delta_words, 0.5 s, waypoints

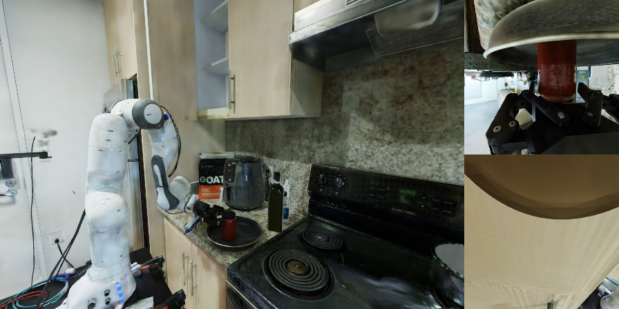R -21 448 852, 93 29 -23, 24 -1 97, 86. Camera 541, 0 15 99, 100 1 0

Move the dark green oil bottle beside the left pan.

R left 28 up 53 away 5 ccw 1 tipleft 4 open 2
